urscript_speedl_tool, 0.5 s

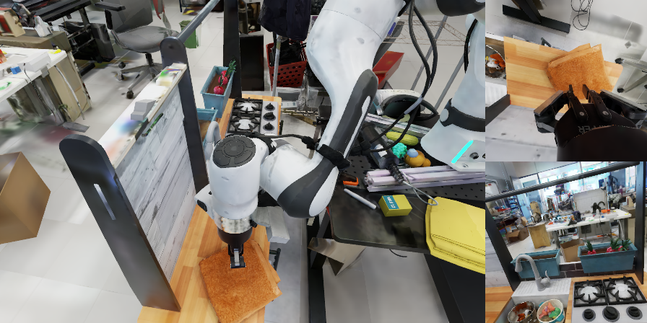R -11 626 333, 0 100 0, 10 0 -100, 31. Camera 826, 1 68 73, 100 -1 0

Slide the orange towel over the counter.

speedl(in_tool([0.001, 0.023, 0.100, 0.00, 0.01, 0.00]), a=5)
rq_move(166)
